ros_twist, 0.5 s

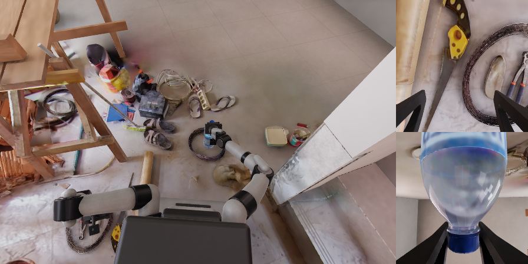R 638 -96 318, 84 7 -54, -8 100 0, 32. L 51 477 232, -22 -6 -97, -32 95 1, 73. Camera -107 -7 1415, 52 0 -85, 4 -100 3

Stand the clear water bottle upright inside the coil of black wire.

right_twist: {linear: {x: -0.001, y: 0.000, z: -0.024}, angular: {x: 0.00, y: 0.00, z: 0.00}}
right_gripper: {position: 0.000}
left_twist: {linear: {x: 0.000, y: 0.000, z: 0.000}, angular: {x: 0.00, y: 0.00, z: 0.00}}
left_gripper: {position: 0.075}
